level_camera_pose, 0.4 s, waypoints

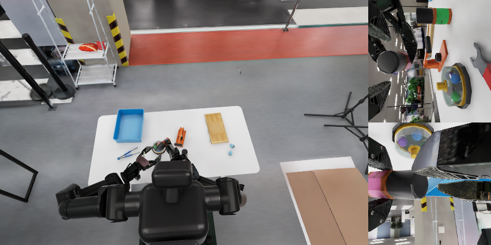R -123 1264 653, -49 33 81, -8 -94 33, 44. L -168 1249 588, 61 23 76, -77 -4 63, 68. Camera 1405, 0 84 54, 100 -1 0
R469816413451533581492406533044 L458812397561523576423496563068

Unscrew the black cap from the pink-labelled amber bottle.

R469816413451533581492406533000 L461813401560522577422497562028
